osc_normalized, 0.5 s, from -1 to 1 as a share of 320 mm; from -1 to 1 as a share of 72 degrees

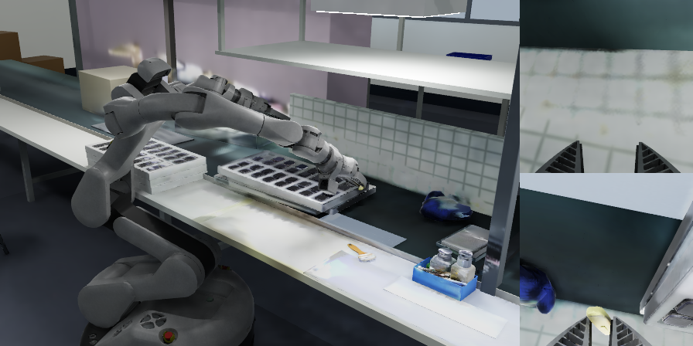R 712 97 155, 38 72 -58, -92 36 -15, 15. L 298 560 228, 67 58 -46, -72 67 -20, 43. Camera 974 -1606 810, -32 88 -34, 94 34 0

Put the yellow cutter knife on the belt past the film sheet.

[0.335, -0.030, -0.160, 0.062, 0.062, -0.408, 0.85, 0.000, 0.000, 0.000, 0.000, 0.000, 0.000, 0.28]
